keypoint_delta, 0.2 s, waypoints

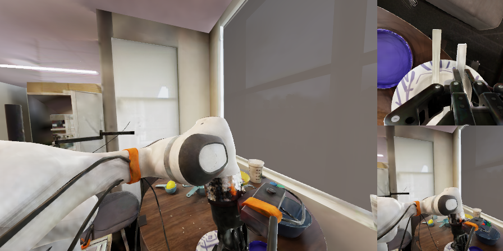R 104 341 235, 15 97 -19, -72 -2 -69, 11. Camera 400, 0 6 100, 100 2 0

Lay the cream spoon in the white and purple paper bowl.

R500505505499499497510501509
